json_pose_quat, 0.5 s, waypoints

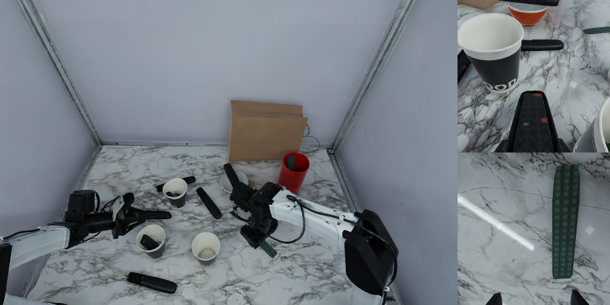R 241 -141 90, 0 -1 -100, 65 -76 1, 49. L 312 251 102, 40 -80 -44, -88 -47 7, 35. Camera -88 -29 853, 68 -2 -73, -1 -100 2
{"right": {"position": [0.241, -0.141, 0.090], "rotation": [0.007, 0.938, 0.347, -0.002], "gripper": 0.049}, "left": {"position": [0.312, 0.251, 0.102], "rotation": [0.295, 0.738, -0.421, 0.437], "gripper": 0.035}}

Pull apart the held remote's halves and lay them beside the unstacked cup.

{"right": {"position": [0.309, -0.133, 0.088], "rotation": [0.001, 0.933, 0.359, 0.007], "gripper": 0.050}, "left": {"position": [0.308, 0.281, 0.018], "rotation": [0.264, 0.740, -0.420, 0.454], "gripper": 0.031}}
